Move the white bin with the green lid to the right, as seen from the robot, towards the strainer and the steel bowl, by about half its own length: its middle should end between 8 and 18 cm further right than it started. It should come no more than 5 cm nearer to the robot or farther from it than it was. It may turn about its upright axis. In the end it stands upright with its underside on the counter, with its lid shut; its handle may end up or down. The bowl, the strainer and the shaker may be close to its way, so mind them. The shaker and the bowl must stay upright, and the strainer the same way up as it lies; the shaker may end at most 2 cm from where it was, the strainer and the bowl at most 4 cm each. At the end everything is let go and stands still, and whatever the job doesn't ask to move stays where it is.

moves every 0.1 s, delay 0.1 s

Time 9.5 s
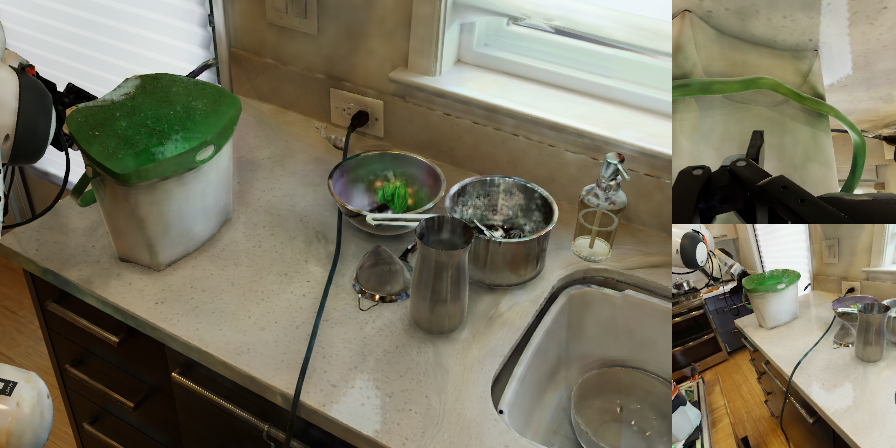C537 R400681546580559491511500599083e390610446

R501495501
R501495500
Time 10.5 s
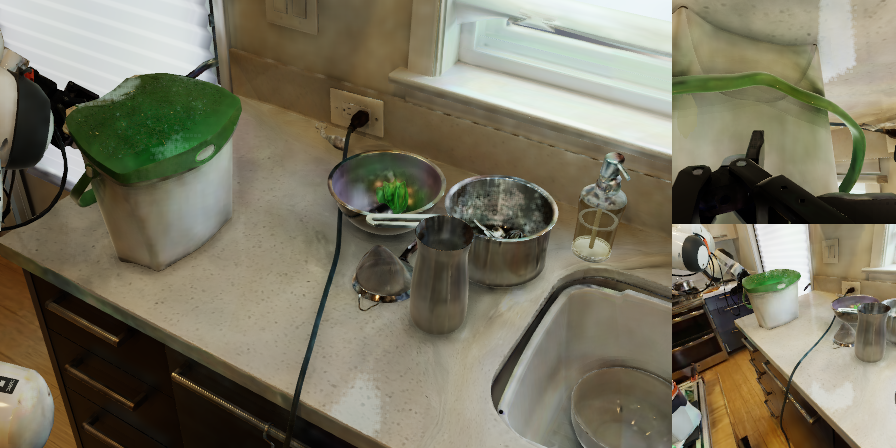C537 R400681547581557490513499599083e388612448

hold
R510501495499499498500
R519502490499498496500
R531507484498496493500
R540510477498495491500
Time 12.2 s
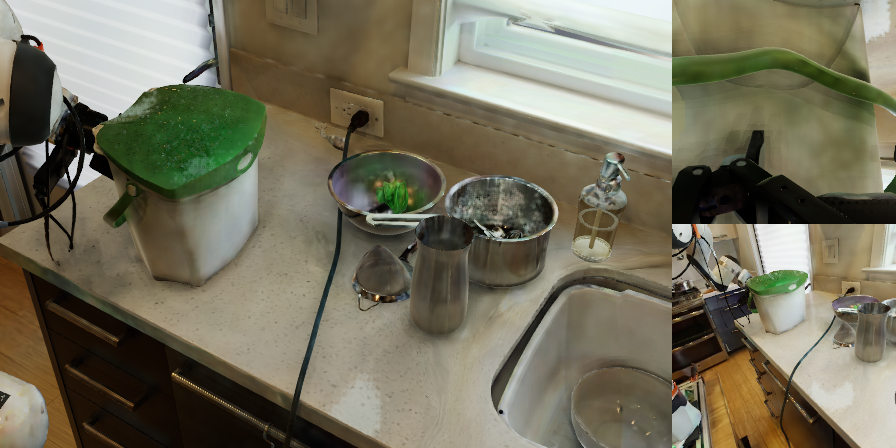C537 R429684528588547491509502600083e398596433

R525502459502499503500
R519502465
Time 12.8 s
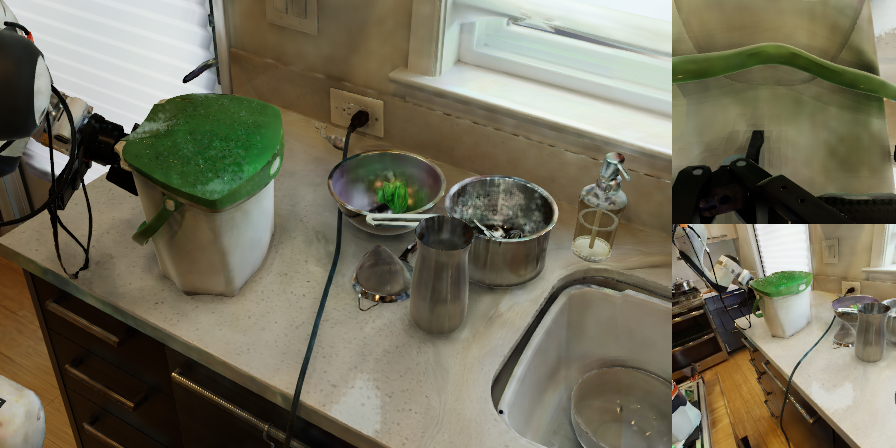C537 R436683520588547492508501600083e399590425

R487496490501500503500
R476491494
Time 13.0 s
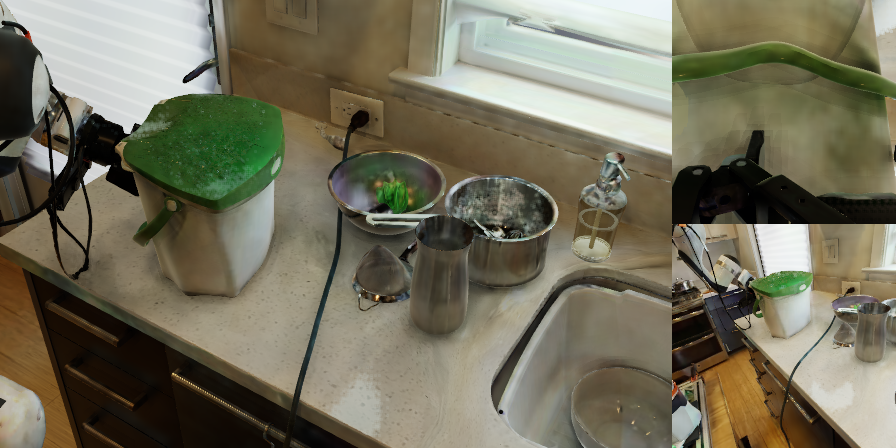C537 R436683519588547492508501600083e399590424

R469488497
R468486498
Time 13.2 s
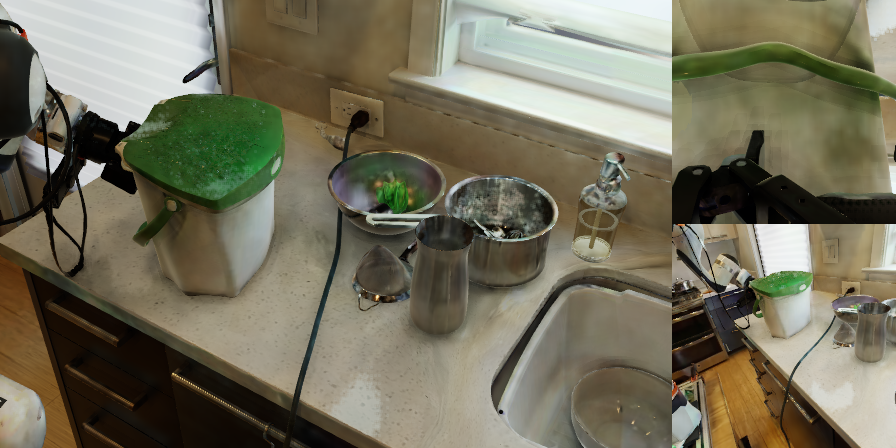C537 R433681520588547493508500600083e398589424

R476489497
R481492496
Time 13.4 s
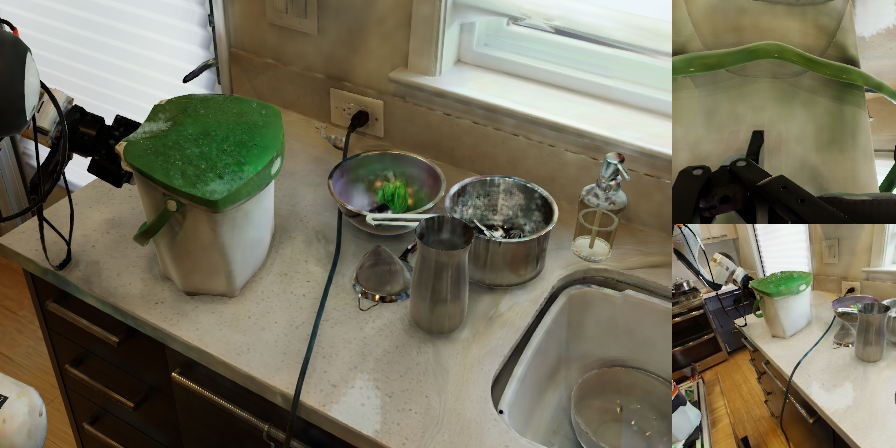C537 R428679521588547494507499600083e396589424

R486494496498502502500
R487496496498502502500
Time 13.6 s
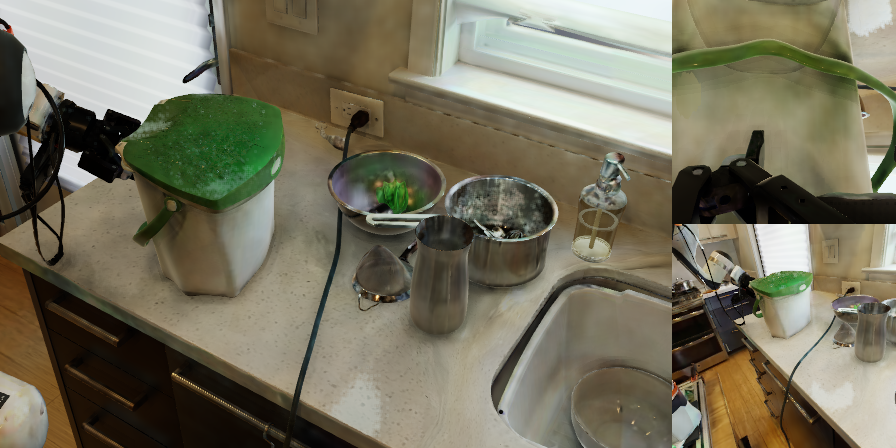C537 R426677522588547494507499600083e395589424

R488497496498501502500
R488499497498501503500
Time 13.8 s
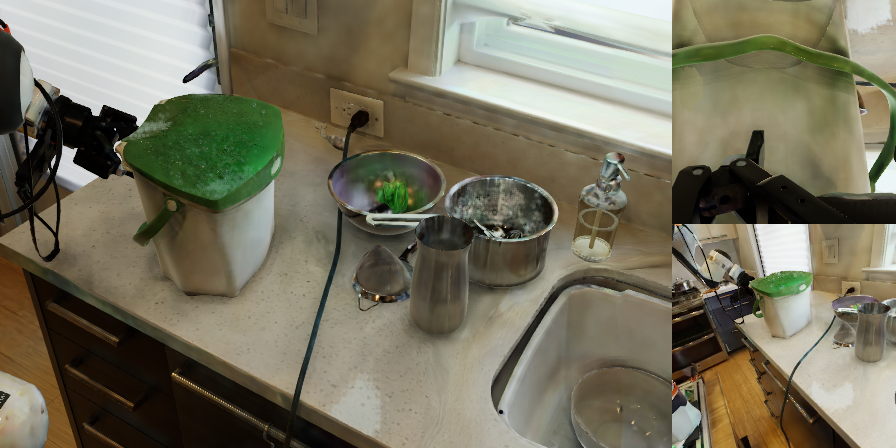C537 R424675522588547494507498600083e395589424

R490501496497501503500
R491499496497501503500
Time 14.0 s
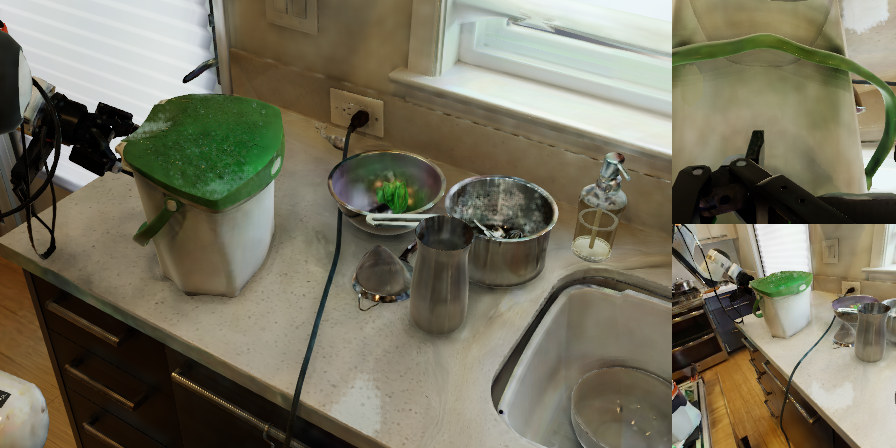C537 R423674522588547495507498600083e395589424

R491497496497501502500
R492499496497501502500
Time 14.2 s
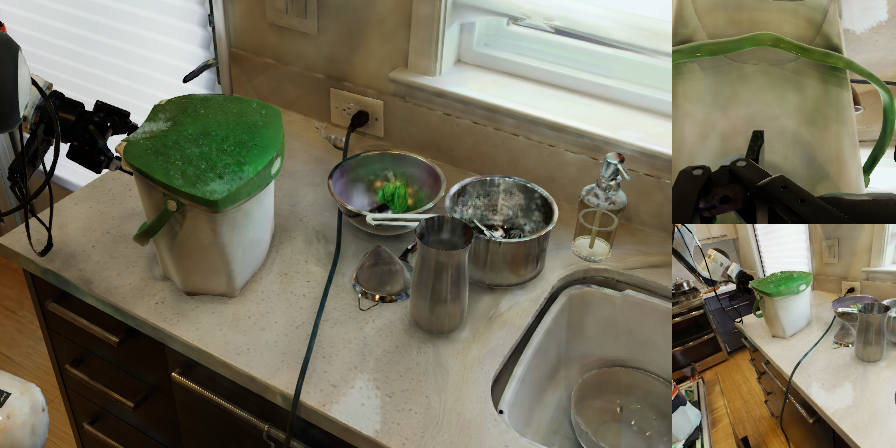C537 R422674523588547495507498600083e394589424

R494502495497501502500
R496504494497501503500
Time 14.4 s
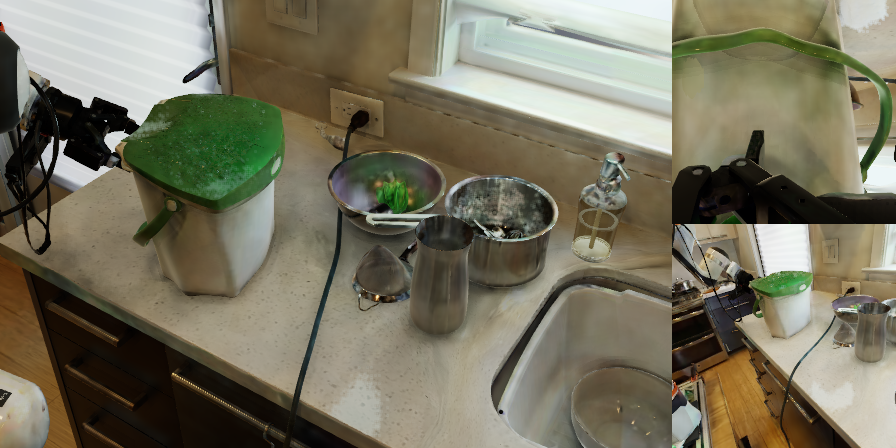C537 R421672523588547495507498600083e394589424

R497506494497501503500
R498505494497501503500
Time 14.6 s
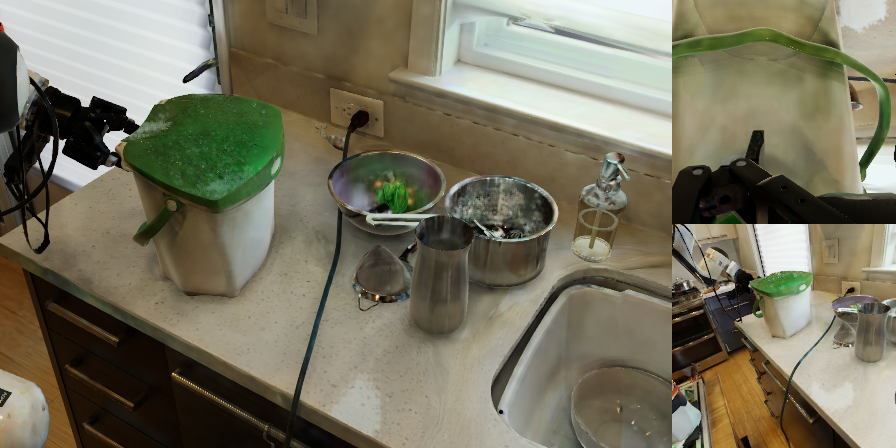C537 R421672523588547495507498600083e394589424

R498505494498501503500
R498504495
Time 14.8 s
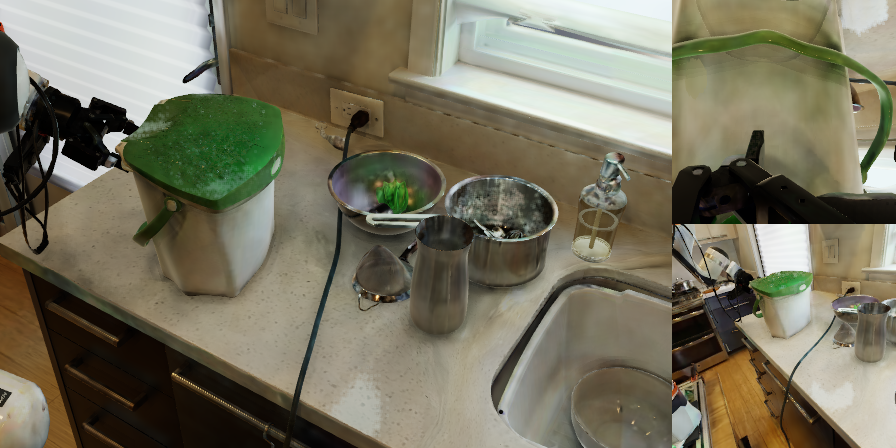C537 R421673522588548494507499600083e394589424

R499503497
R500501498
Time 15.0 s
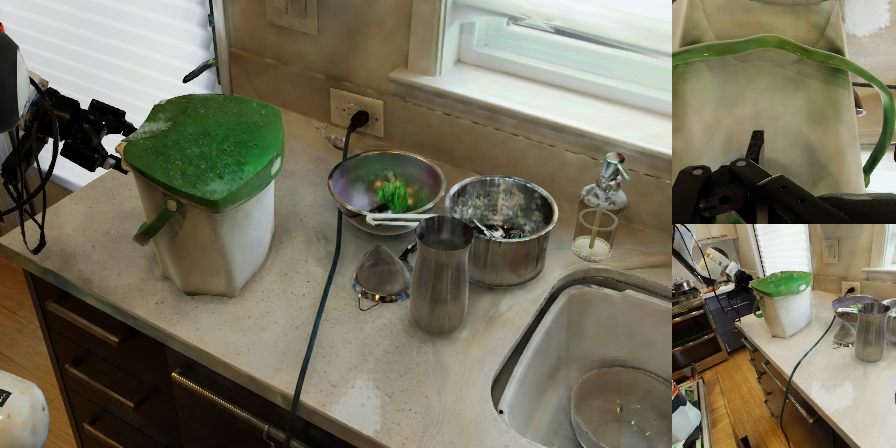C537 R420673522587549493508500600083e394589424

hold
hold
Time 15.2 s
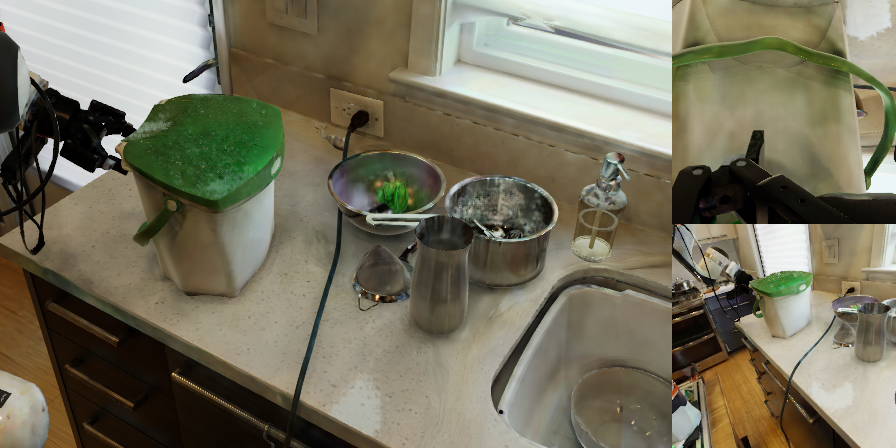C537 R420674522587549493508501600083e394589424

hold
hold
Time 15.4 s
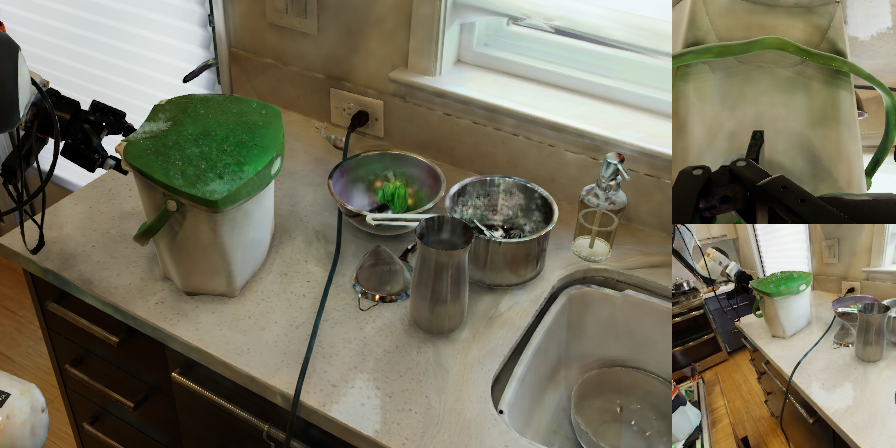C537 R420674522587549493508501600083e394589424

hold
hold
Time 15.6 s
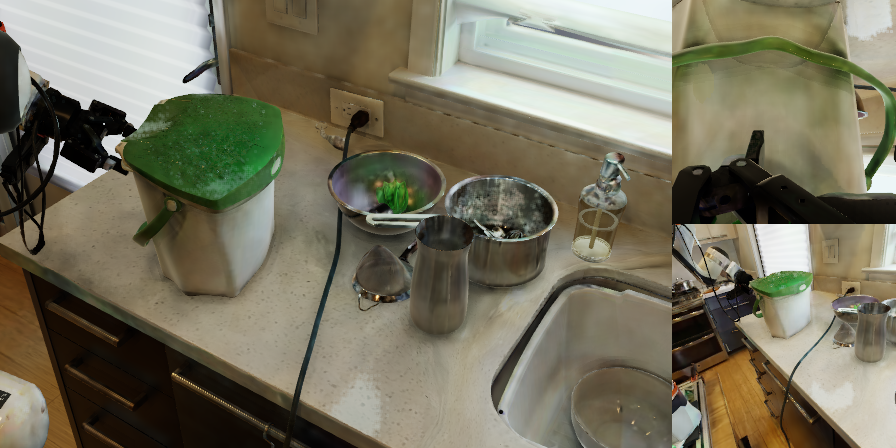C537 R420674522587549493508501600083e394589424

hold
hold
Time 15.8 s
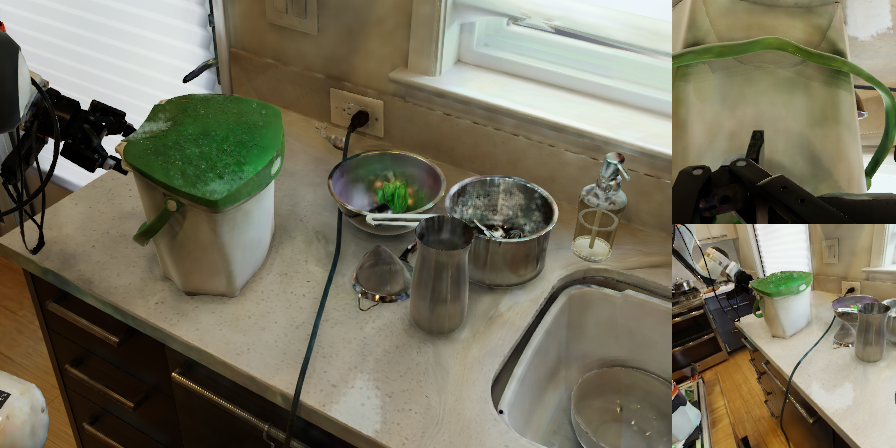C537 R420674522587549493508501600083e394589424

hold
hold
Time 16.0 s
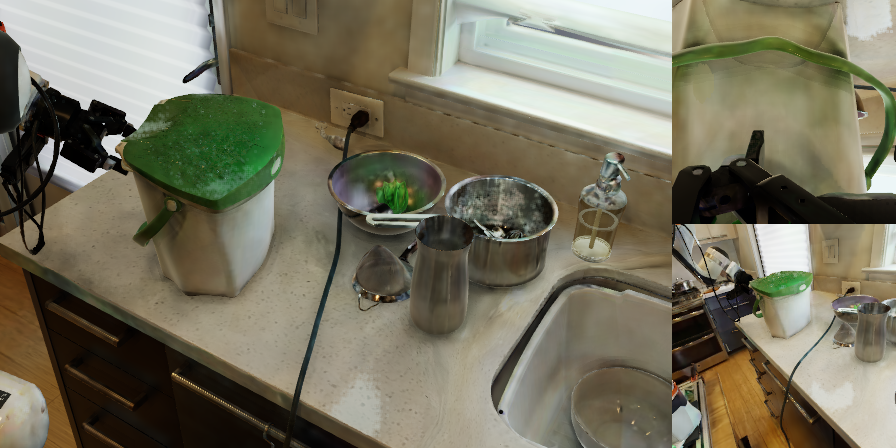C537 R420674522587549493508501600083e394589424

hold
hold
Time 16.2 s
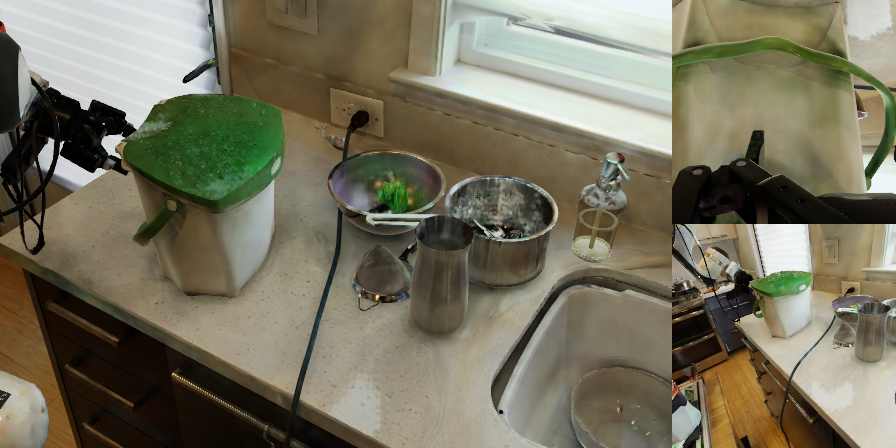C537 R420674522587549493508501600083e394589424

hold
hold
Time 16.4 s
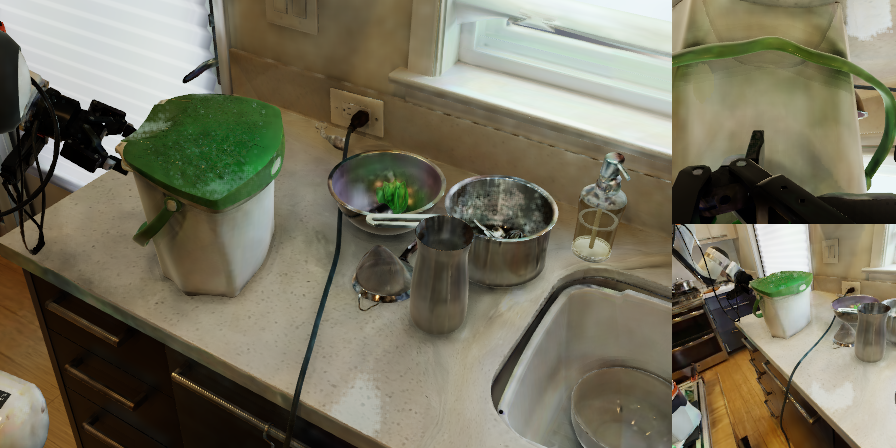C537 R420674522587549493508501600083e394589424

hold
hold
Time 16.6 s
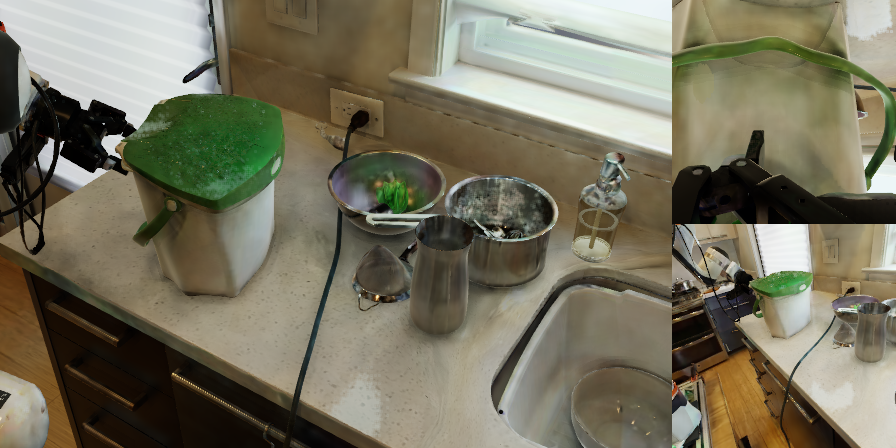C537 R420674522587549493508501600083e394589424

done
